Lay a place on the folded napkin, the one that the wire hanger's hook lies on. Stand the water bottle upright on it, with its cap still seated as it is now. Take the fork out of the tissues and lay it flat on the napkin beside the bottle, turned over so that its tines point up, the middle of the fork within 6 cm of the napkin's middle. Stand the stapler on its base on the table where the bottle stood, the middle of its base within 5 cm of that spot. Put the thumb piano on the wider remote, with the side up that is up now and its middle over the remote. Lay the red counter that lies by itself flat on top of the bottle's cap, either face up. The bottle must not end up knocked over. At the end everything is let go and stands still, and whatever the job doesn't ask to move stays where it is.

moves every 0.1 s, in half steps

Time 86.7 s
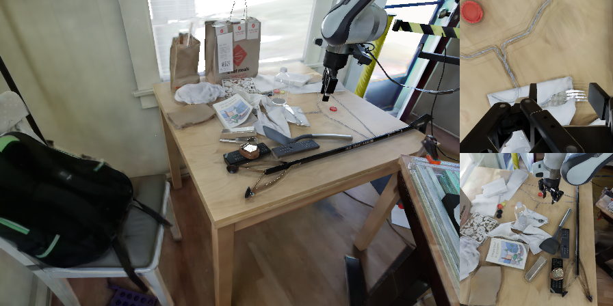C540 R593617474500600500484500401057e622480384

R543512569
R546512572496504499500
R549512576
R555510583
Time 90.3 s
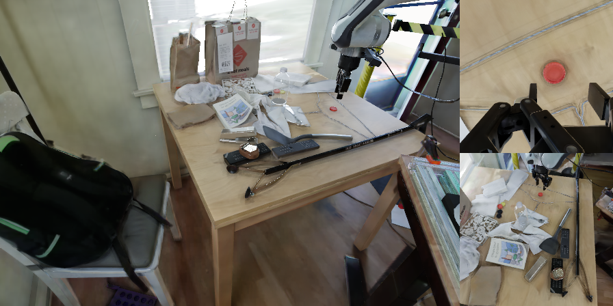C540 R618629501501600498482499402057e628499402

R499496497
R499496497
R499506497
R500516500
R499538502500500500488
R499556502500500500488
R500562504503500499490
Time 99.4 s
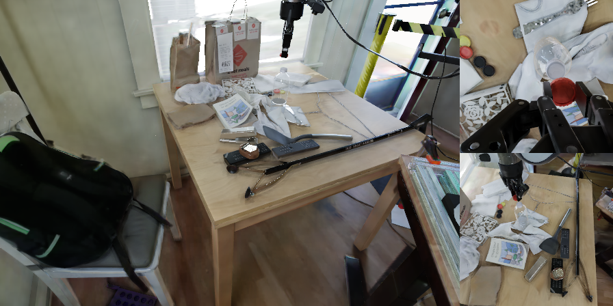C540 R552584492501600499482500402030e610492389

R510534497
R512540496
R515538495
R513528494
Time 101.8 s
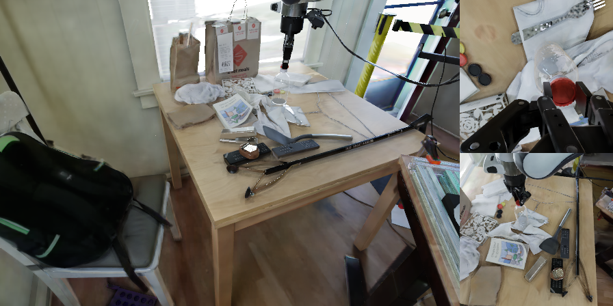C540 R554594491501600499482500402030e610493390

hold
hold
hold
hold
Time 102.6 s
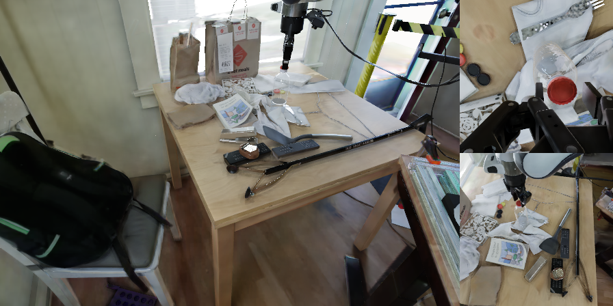C540 R554594491501600499482499402047e610493390

hold
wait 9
R499492502
R499482502
R500456500
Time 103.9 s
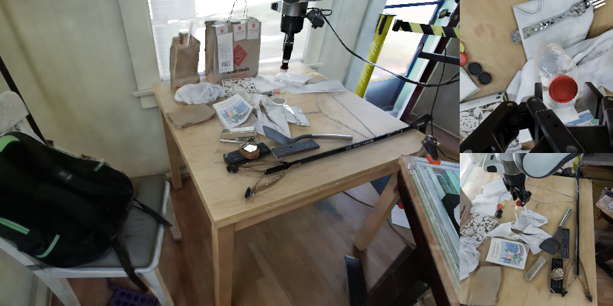C540 R554593491500600500482500402048e610493389

R504434495
R518412471
R532400448
R540420438
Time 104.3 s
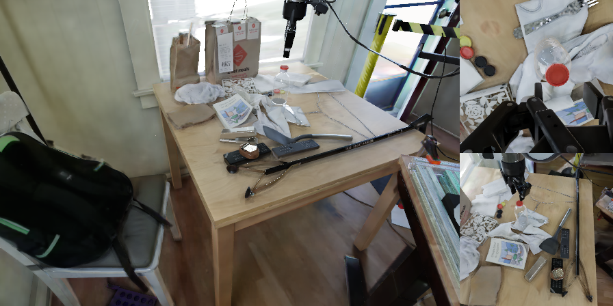C540 R554581490498600500482500402048e612488387

R542446433
R540472438496500494500
R535490445497500492500
R529496454499500493500
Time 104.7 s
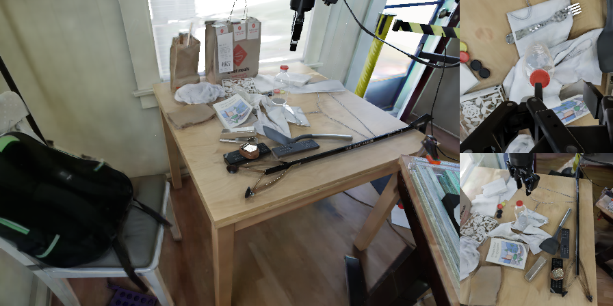C540 R558575484498600499481498402048e616481382

R526498461500500494500
R524494467500500494500
R525494471502500494500
R524492473502500494500
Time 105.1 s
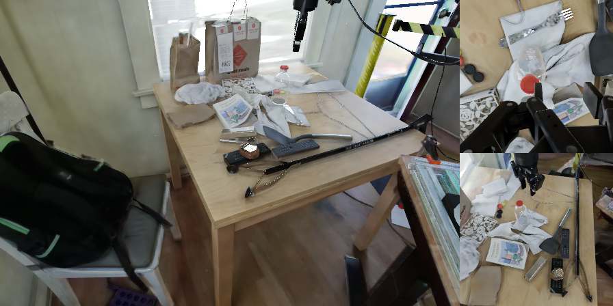C540 R559575481498600497481497402048e617479379

R520494478502498494500
R517498483504498495500
R515500489505498493500
R514502491505500493500
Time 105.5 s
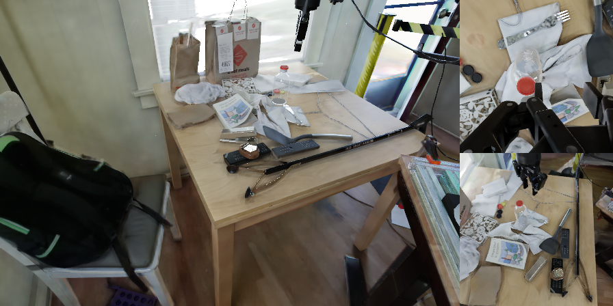C540 R560574479498600497482497402048e618477378

R514502493503500493500
R514502493503500493500
R511500494502500494500
R510498497
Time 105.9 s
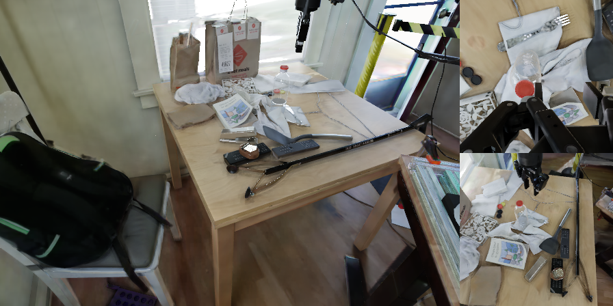C540 R561574478500600498483498401048e618477377

R507498499
R504498500
hold
hold
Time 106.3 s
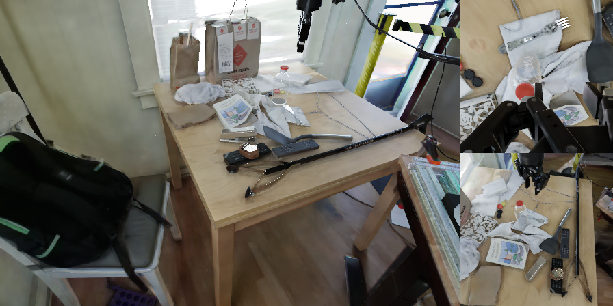C540 R562574478501600499482499402047e618476376

hold
hold
hold
hold
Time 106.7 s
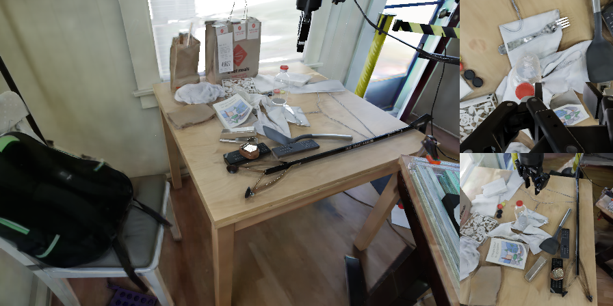C540 R562574478501600499482499402047e618476376

hold
hold
hold
hold
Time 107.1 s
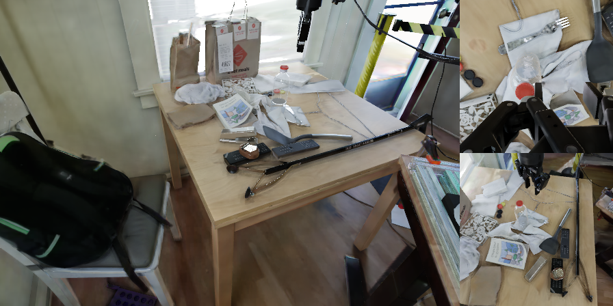C540 R562574478501600499482499402047e618476376

hold
hold
hold
hold
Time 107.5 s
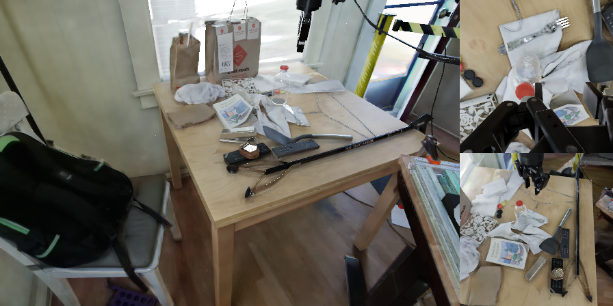C540 R562574478501600499482499402047e618476376

hold
hold
hold
hold
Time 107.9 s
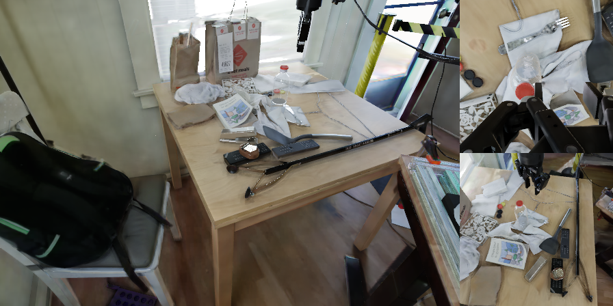C540 R562574478501600499482499402047e618476376

done
